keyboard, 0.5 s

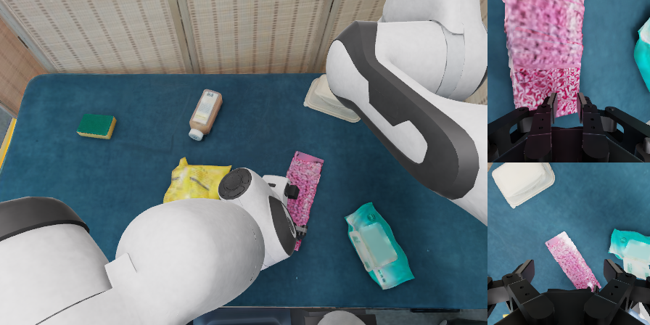R 226 578 343, 0 100 0, 62 0 -79, 85. L 105 848 135, 40 90 -14, 86 -43 -28, 25. Camera 882, -2 93 37, 100 2 0

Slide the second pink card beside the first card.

L> a5 f9 s12 x1
